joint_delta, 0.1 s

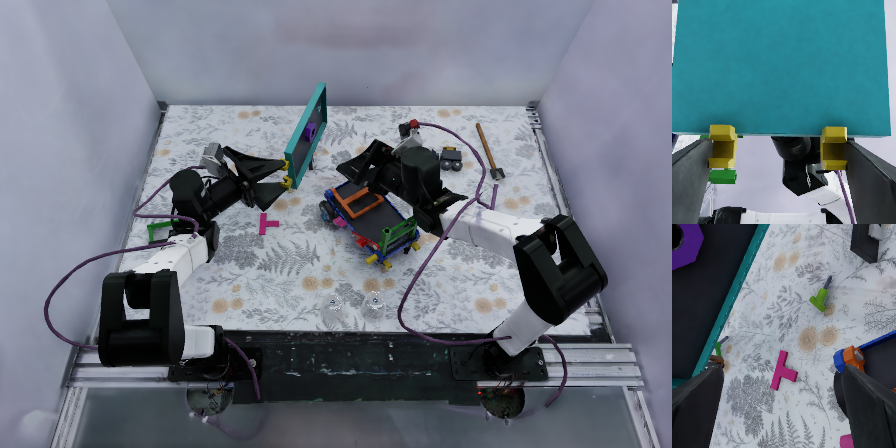R joints 34 92 53 25 -5 49, 382 3 192, 75 61 -24, 27 -62 -74, 67. L joints 1 76 32 43 49 -90, 334 160 240, 67 -74 -1, 0 0 100, 71. Camera -194 36 937, 50 1 -86, 0 -100 -1

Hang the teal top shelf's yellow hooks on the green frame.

R529534527593567654501 L500500500500499500459
